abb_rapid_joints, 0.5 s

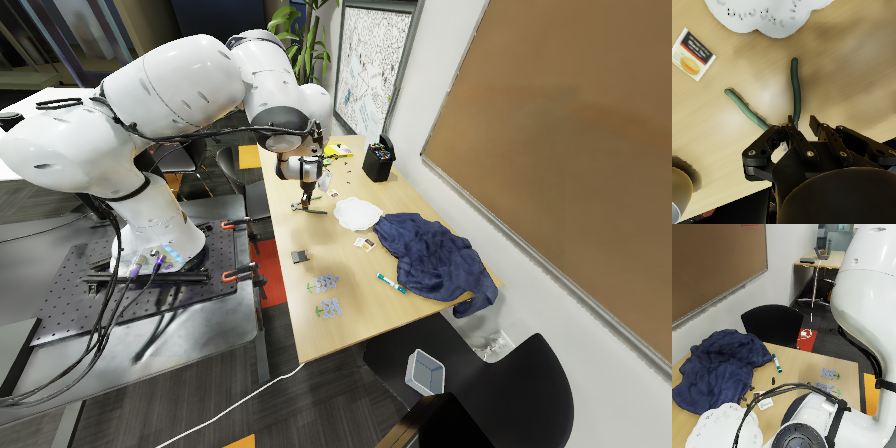R joints -17 64 38 -112 -74 145 -76, 473 245 49, -2 0 -100, -53 -85 1, 36. Camera 250 -507 754, 33 61 -73, 92 -37 10
MoveAbsJ [-17.3,64.4,37.9,-111.9,-74.2,145.2,-76.3], vmax, fine, tool0;
g_MoveTo 35.6;

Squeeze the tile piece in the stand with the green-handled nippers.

MoveAbsJ [-16.5,64.4,37.6,-111.5,-75.0,145.1,-75.0], vmax, fine, tool0;
g_MoveTo 36.0;
